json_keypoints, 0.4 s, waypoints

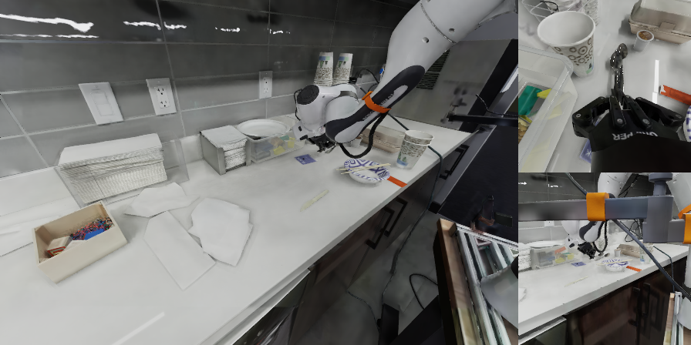R 579 -314 32, -6 -67 -74, -100 9 0, 14. Camera 388 502 402, 46 -71 -54, -84 -55 1
{"arm": {"points": [586.3, -233.8, 121.6, 595.9, -315.4, 32.5, 562.2, -312.3, 32.4]}}

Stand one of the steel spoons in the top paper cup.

{"arm": {"points": [483.2, -291.7, 315.1, 492.7, -326.3, 200.1, 472.3, -325.1, 199.8]}}
